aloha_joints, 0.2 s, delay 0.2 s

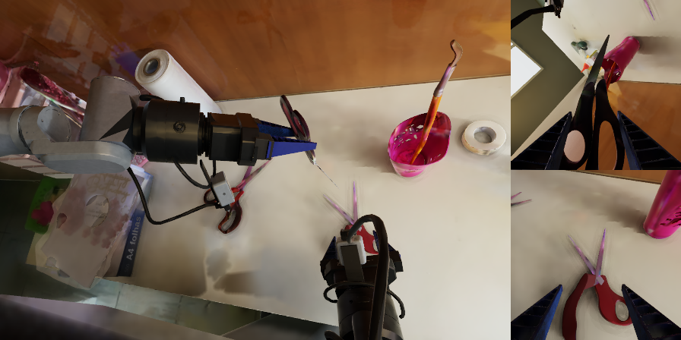R joints 46 -19 22 -130 0 23 -89, 218 -171 45, 77 19 -62, 24 -97 0, 79. L joints -88 60 -84 -120 -96 -15 42, 335 -107 291, 9 -83 -55, 61 49 -63, 61. Camera 155 -209 703, 28 38 -88, 12 -93 -36
[-1.529, 1.056, -1.474, -2.089, -1.678, -0.256, 0.732, 0.59, 0.799, -0.328, 0.393, -2.277, 0.001, 0.403, -1.562, 0.76]

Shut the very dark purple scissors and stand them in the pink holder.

[-1.559, 0.973, -1.472, -2.007, -1.586, -0.255, 0.937, 0.20, 0.799, -0.328, 0.393, -2.277, 0.001, 0.403, -1.562, 0.76]
